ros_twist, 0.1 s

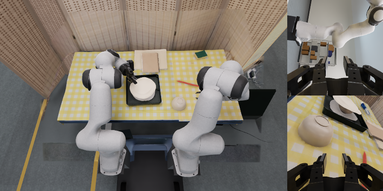R 412 -377 75, 22 84 -49, 89 4 46, 30. L 452 104 226, -79 -59 16, 21 -1 98, 30. Camera -198 3 1233, 46 3 -89, 2 -100 -2

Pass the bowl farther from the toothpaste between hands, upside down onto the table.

right_twist: {linear: {x: -0.005, y: -0.005, z: 0.014}, angular: {x: 0.00, y: 0.00, z: 0.00}}
right_gripper: {position: 0.030}
left_twist: {linear: {x: 0.000, y: 0.000, z: 0.000}, angular: {x: 0.00, y: 0.00, z: 0.00}}
left_gripper: {position: 0.030}
